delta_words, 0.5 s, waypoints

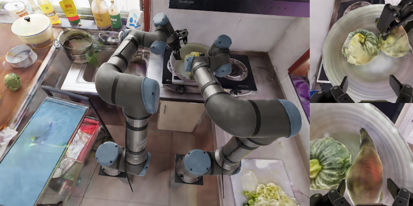R 322 836 746, -8 97 24, 33 25 -91, 87. L 186 769 836, 47 86 16, -1 19 -98, 87. Camera 1055, 2 86 51, 100 -2 0

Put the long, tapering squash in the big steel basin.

R right 6 up 97 near 17 tipaway 0 open 1 L right 0 open 1
